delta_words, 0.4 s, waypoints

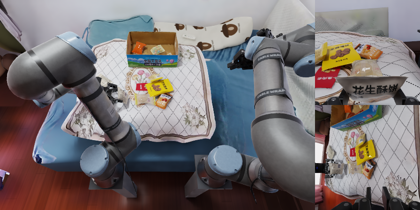R 321 602 579, -65 73 23, 75 66 1, 20. L -227 866 604, 94 33 -2, -2 2 -100, 67. Camera 931, -2 85 53, 100 2 0

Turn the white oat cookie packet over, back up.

R open 1 L left 3 down 14 near 1 tipnear 1 ccw 2 tipright 2 open 1
